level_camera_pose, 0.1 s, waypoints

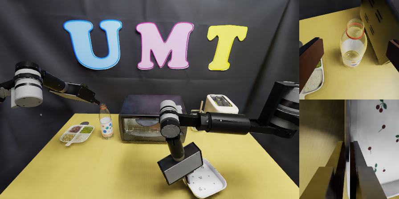R 140 530 346, 29 95 11, 89 -31 34, 4. L -273 312 595, 25 70 67, 94 0 -35, 58. Base. Camera 582, 0 45 89, 100 0 0
R535632337529595511589469534004 L432578399525570567594500465058 B500500500

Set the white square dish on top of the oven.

R536621338528595514584469545000 B500500499
